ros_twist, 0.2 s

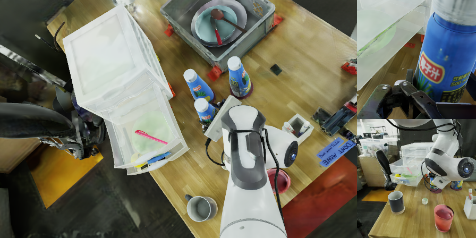R 736 23 126, 44 77 -46, 87 -50 1, 67. Camera 467 -203 979, 26 35 -90, 11 -94 -33

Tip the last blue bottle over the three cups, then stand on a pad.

twist: {linear: {x: 0.001, y: -0.002, z: -0.020}, angular: {x: -0.01, y: 0.00, z: 0.02}}
gripper: {position: 0.027}
